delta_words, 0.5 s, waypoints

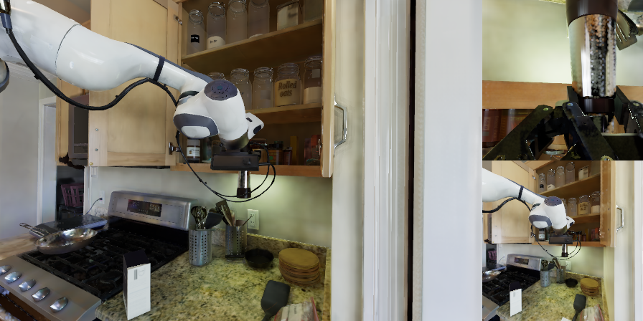R 12 22 706, 17 52 84, -98 0 20, 39. Camera 530, 0 0 100, 100 -1 0

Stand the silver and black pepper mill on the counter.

R left 141 down 159 away 9 tipaway 1 ccw 26 close 39
